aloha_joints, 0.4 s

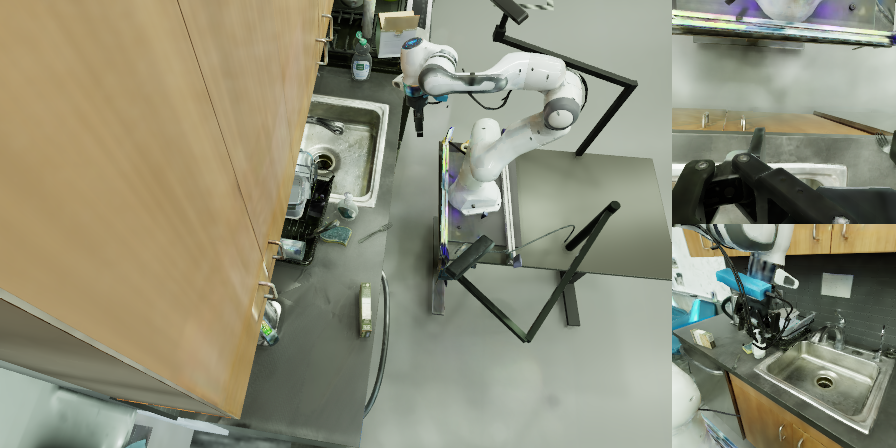R joints -6 -44 -13 -143 1 84 -14, 239 -69 421, -22 23 -95, 5 97 22, 89. Camera 508 1063 1856, 1 -45 -89, -100 -4 1
[-0.109, -0.766, -0.236, -2.488, 0.013, 1.464, -0.239, 1.00]

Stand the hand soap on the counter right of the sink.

[-0.083, -0.716, -0.150, -2.485, 0.072, 1.566, -0.123, 1.00]
